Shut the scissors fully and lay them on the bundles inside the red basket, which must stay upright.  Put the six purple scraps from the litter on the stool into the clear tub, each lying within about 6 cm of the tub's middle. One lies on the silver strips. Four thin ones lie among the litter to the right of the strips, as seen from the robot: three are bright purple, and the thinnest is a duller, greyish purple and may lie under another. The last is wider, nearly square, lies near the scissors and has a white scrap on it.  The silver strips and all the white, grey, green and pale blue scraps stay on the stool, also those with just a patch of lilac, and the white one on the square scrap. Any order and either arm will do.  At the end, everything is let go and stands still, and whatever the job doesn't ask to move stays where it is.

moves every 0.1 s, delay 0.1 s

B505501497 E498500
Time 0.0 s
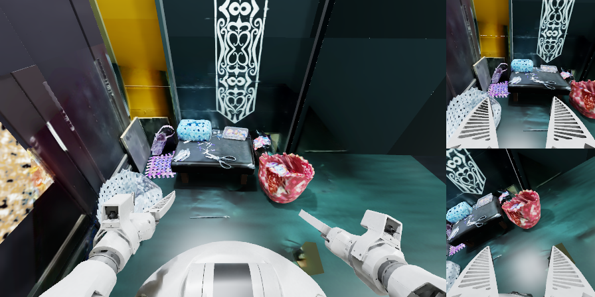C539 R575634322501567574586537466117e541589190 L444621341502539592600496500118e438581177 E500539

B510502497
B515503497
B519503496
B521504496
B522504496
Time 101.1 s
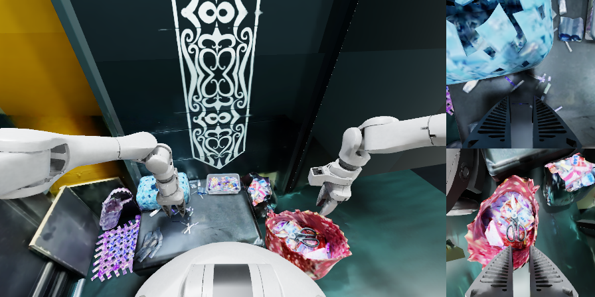C539 R600659352501600501514499599033e625530284 L451684360502600500600498505045e419541310 E500539

L499509497
L498508498
L498507498
L498507497
L498506497
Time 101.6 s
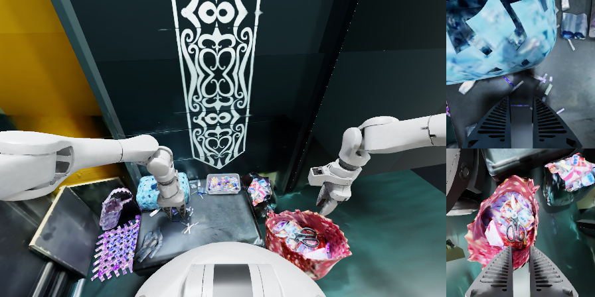C539 R600659352501600501514499599033e625530284 L451686360502600499600498505045e420543310 E500539

L498505498
L498504499
L498503498
L498502497
L497502497
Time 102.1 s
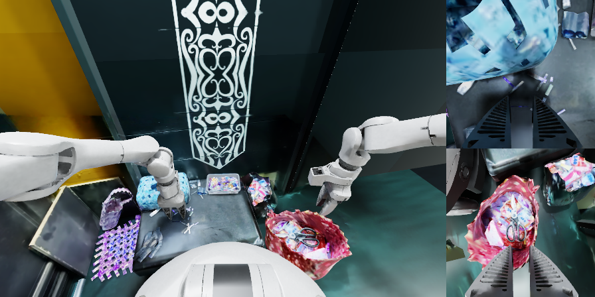C539 R600659352501600501514499599034e625530284 L451687360502600499600498505045e421543310 E500539

L497502498
L498502499
L499501499
hold
hold
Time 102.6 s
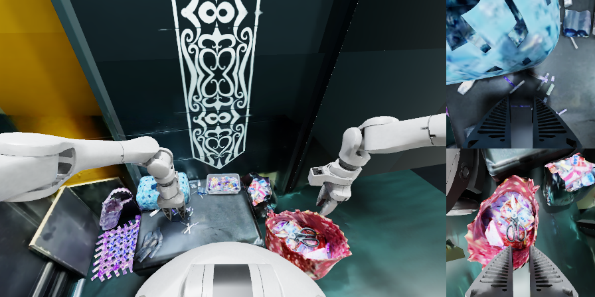C539 R600659352501600501514499599034e625530284 L450688360501600499600499504045e421544310 E500539

hold
L500502499
L499502499
hold
L500501500
L501501498
L501501496
L500501495
L500500496
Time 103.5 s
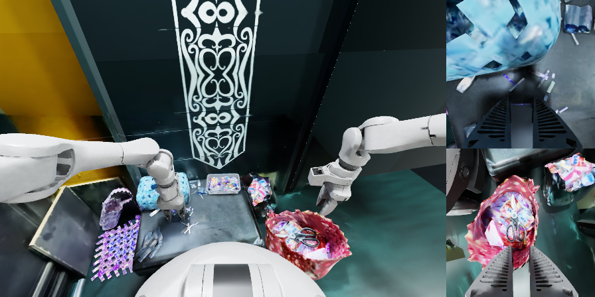C539 R600659352501600501514499599034e625530284 L450688358501600499600499504045e420544310 E500539

L500500498
hold
L501501500
hold
hold
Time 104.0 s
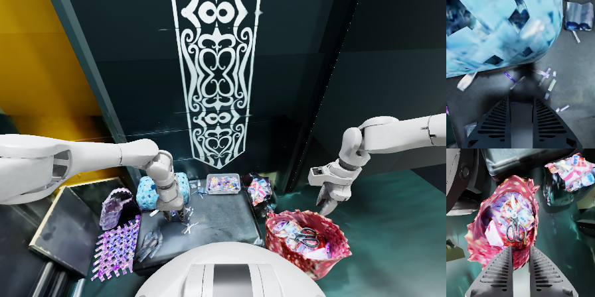C539 R600659352501600501514499599034e625530284 L450689357501600499600499504045e419544309 E500539

hold
hold
hold
hold
L500501500
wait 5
L500501500500500500488
L500501500500500500488
L500500500500500500492
hold
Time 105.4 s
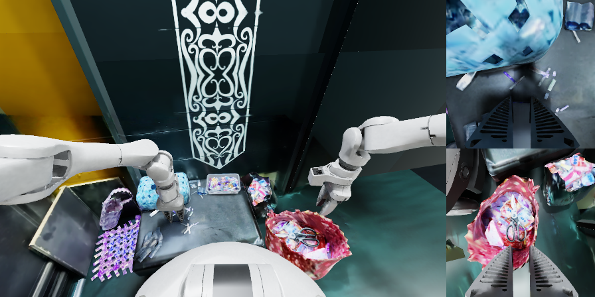C539 R600659352501600501514499599034e625530284 L450689357501600499600499504035e419544309 E500539

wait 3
L500499500
L500496500
L500494500
L500489502
L500485504
L500481505
